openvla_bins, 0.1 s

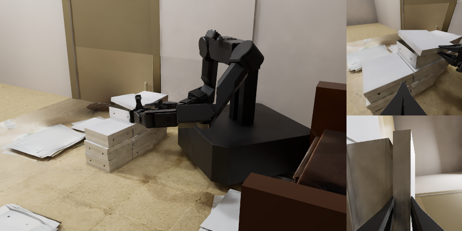R -161 -52 2065, -97 -8 22, 2 -98 -22, 24. L -208 -13 1809, -43 -14 89, 90 -14 41, 0. Camera 972, 0 -94 -34

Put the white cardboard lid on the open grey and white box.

127 127 126 128 128 128 44 128 128 128 128 128 128 0
